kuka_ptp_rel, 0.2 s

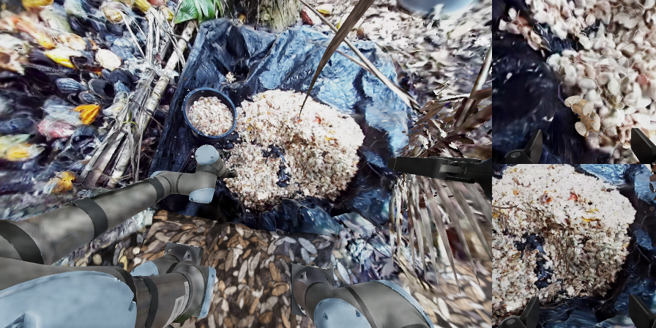R joints -72 -53 -111 -78 81 17, 372 -345 522, 47 -1 -88, -2 -100 0, 88. L joints -89 -104 -134 -32 90 -13, 413 155 80, 0 0 -100, 24 -97 0, 88. Camera 226 -38 807, 37 11 -92, 13 -99 -7

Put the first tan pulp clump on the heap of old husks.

L: PTP_REL {A1 -0.05, A2 -0.20, A3 0.16, A4 0.04, A5 0.09, A6 -0.05}
